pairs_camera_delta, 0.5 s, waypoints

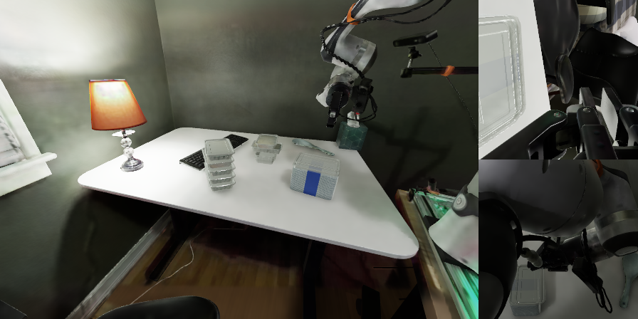R 307 -122 611, -41 79 -45, -25 -57 -78, 15. Camera 414, 0 -89 -45

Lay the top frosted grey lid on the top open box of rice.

position x=+18 y=+78 z=+107 rotation rx=-21.5 ry=-5.4 rz=+11.1 grip=-1
